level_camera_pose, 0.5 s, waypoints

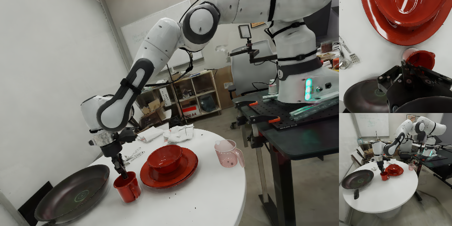R -319 386 566, 2 100 -6, 34 -6 -94, 5. Camera 455, -10 30 95, 95 31 0
R420597391502600494534494406005

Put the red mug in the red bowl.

R418571390501600494533494406000
